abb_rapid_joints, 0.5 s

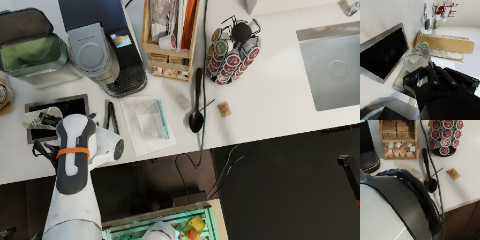R joints 72 4 -55 -134 121 134 -57, 579 297 205, 52 80 -29, 7 30 95, 8. Camera 355 -159 1028, 13 -3 -99, -20 -98 0
MoveAbsJ [71.8,4.4,-54.6,-133.8,120.8,134.0,-57.3], vmax, fine, tool0;
g_MoveTo 7.7;

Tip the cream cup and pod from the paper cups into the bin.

MoveAbsJ [65.4,22.8,-47.6,-128.6,142.0,110.1,-57.7], vmax, fine, tool0;
g_MoveTo 7.8;
